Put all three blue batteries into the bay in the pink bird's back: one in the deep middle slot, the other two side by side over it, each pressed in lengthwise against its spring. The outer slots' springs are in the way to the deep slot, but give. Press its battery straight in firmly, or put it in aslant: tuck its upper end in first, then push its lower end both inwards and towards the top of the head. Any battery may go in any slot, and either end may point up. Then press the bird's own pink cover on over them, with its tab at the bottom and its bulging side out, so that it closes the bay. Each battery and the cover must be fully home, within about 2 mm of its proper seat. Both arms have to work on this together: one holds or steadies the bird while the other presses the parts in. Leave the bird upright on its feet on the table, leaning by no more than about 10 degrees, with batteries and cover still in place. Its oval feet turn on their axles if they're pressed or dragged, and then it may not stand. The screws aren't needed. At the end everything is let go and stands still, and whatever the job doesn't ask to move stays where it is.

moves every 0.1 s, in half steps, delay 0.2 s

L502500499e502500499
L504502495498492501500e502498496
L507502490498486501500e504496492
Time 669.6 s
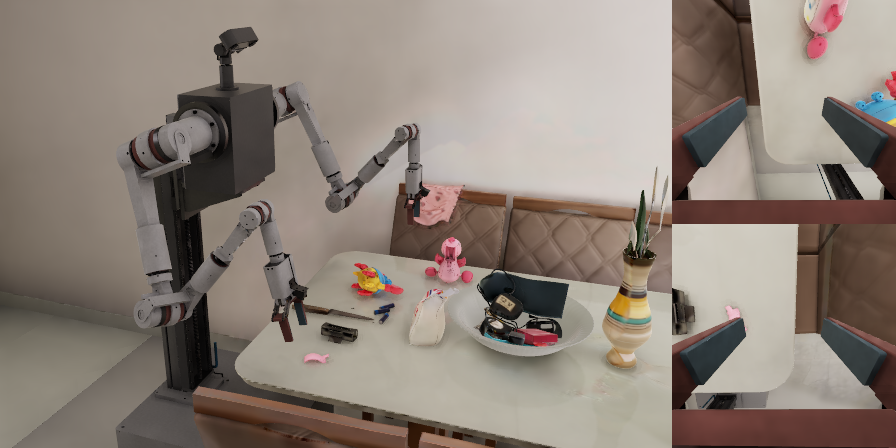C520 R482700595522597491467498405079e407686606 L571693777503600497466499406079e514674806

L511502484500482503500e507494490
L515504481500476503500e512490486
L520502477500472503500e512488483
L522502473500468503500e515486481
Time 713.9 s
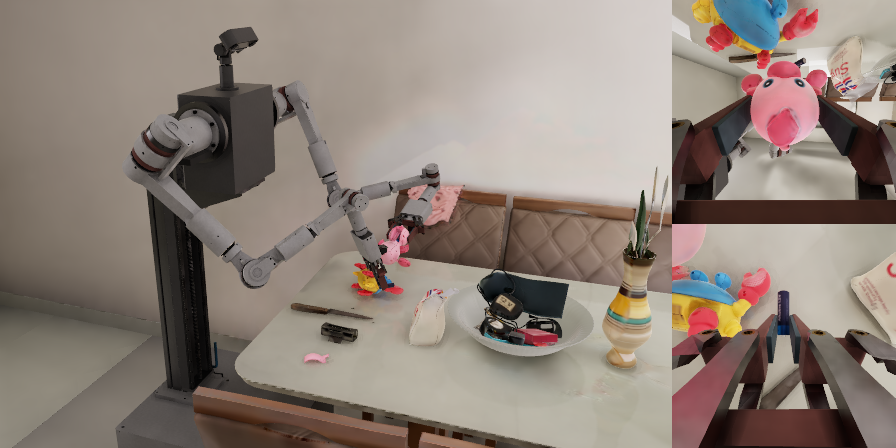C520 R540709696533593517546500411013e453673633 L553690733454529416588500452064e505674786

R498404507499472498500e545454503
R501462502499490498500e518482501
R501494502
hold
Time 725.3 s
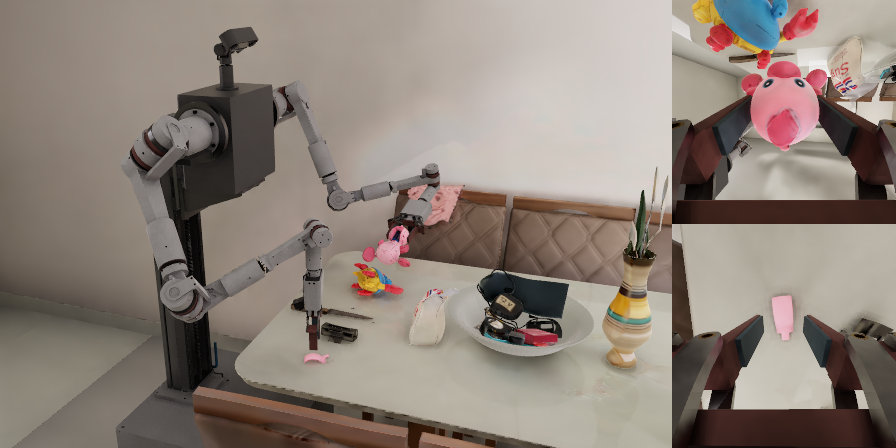C520 R491720622500600501507499600045e421673583 L553690733454529416588500452064e505674786

hold
R500522500e492504503
R498562501e476512505
R494570502e475512507
R491534502e488506504
R494506499
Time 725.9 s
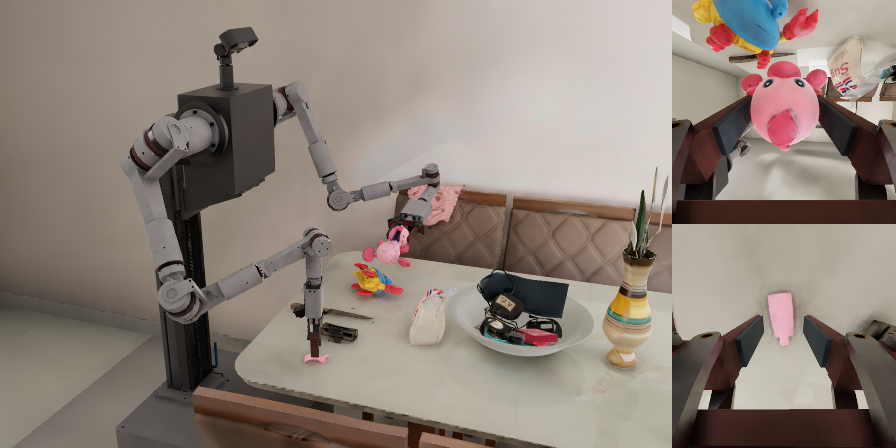C520 R492728622501600501506499600045e418674583 L553690733454529416588500452064e505674786

hold
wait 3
R502500499500498500494
R502500499500498500494
R500500500498500501488
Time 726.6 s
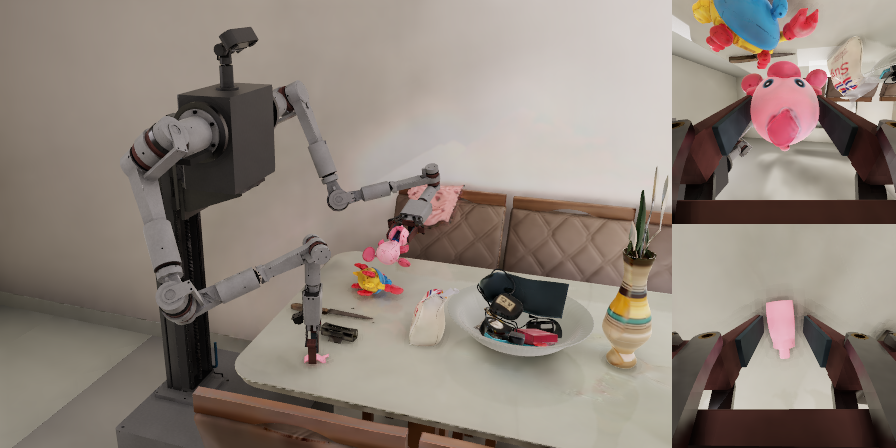C520 R491731622500600501506499600045e416674584 L553690733454529416588500452064e505674786

R500500500500500500488
R501500502500500500488
R500500500498500501488
R501500502500500500488
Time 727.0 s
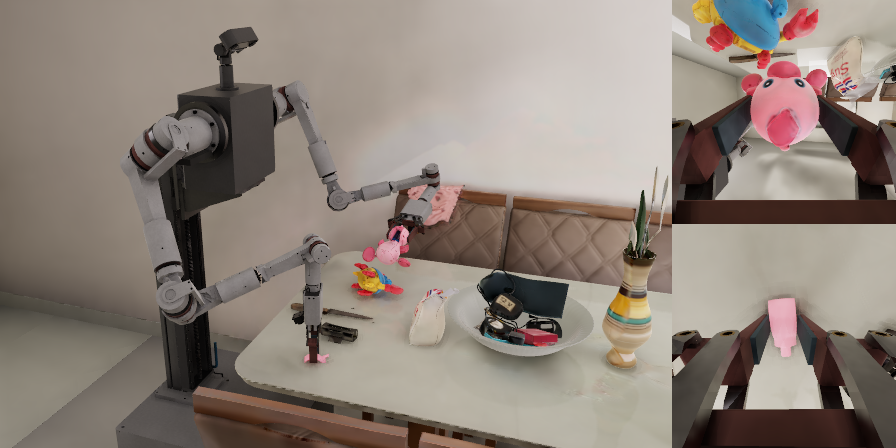C520 R491730622500600500506499600029e417674583 L553690733454529416588500452064e505674786

R500502500500500500488
R499500498500500500494
R500500500500500500494
R500488500500500500494
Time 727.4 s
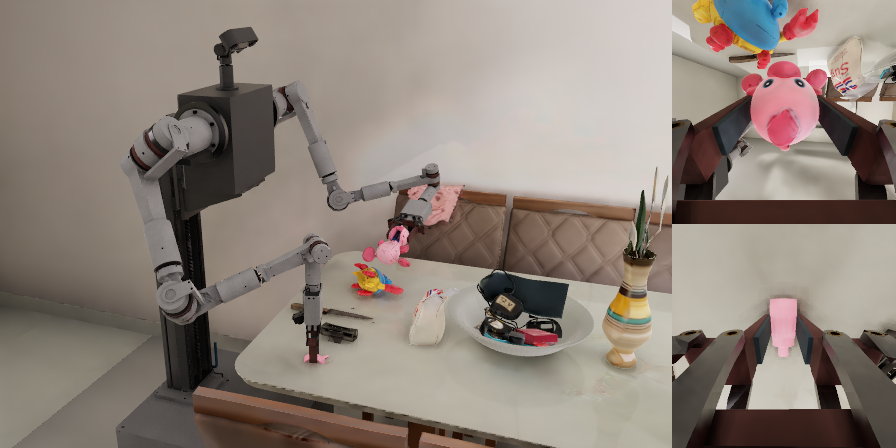C520 R491730622500600500506500600027e417674583 L553690733454529416588500452064e505674786

R500476500500500500504
R501482502e514476472
R503480500e516470465
R501474494
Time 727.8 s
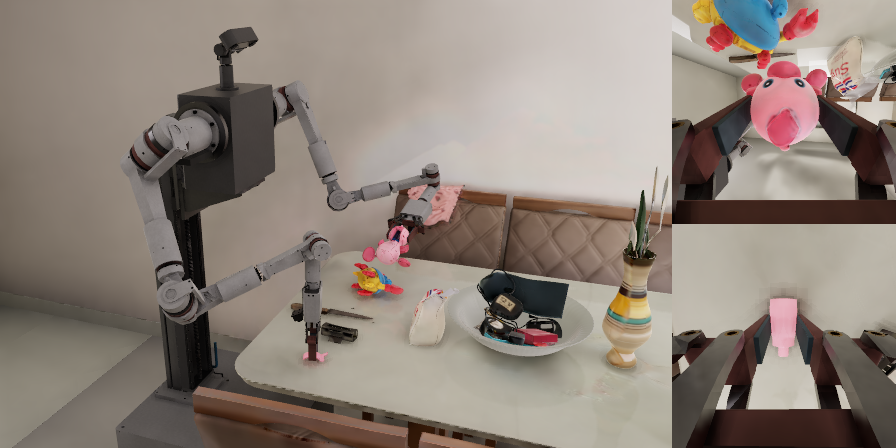C520 R491728622500600501506499600027e418673583 L553690733454529416588500452064e505674786

R502480496
R502492499
Re505488486
Re503490488
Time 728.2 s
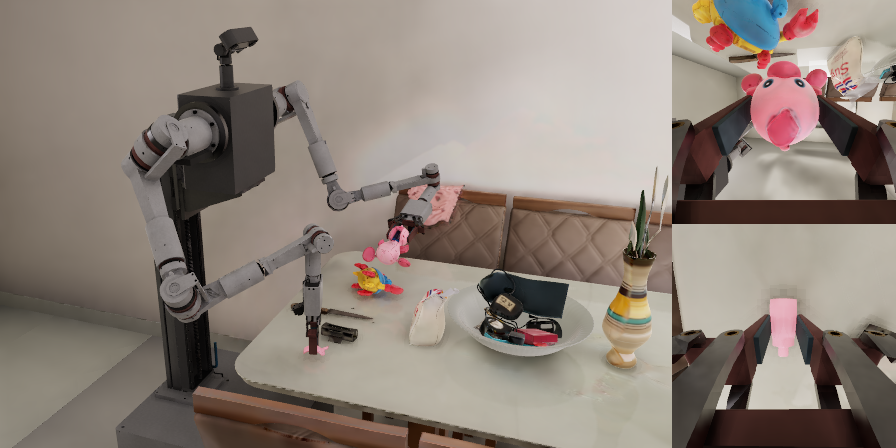C520 R491724622500600500505500600027e421670579 L553690733454529416588500452064e505674786

hold
hold
hold
hold
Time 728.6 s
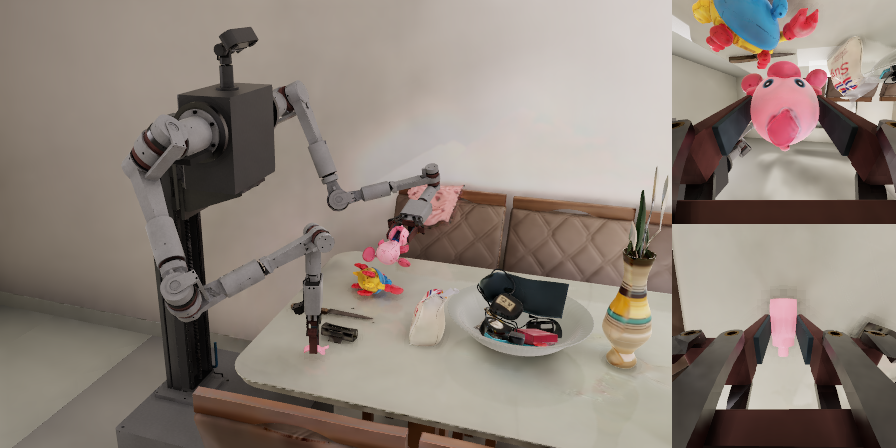C520 R491723622500600500506500600027e421669578 L553690733454529416588500452064e505674786

hold
R502498503e501500502
R511496511502506499500e508502507
R523492523504514495500e515506513
R533486533505520494500e523508523
R543480543507526492500e531510531
R551476554510530493500e539510538
R555470562511534494500e544510544
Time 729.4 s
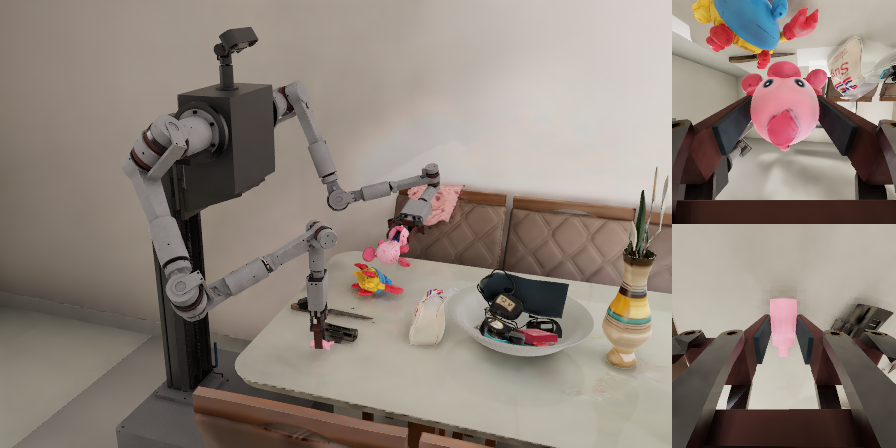C520 R496721627504600503518497598027e425670581 L553690733454529416588500452064e505674786

R558464569512540493500e546510550
R561460577514542492500e547510555
R560456582517542492500e548508559
R560452588521544494500e549506564
